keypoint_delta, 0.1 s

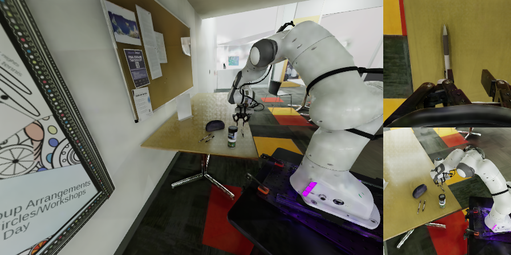R 383 505 992, 0 100 1, -96 0 27, 45. Camera 590, -3 45 89, 100 7 0

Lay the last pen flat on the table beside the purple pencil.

R518499500497499502504499494
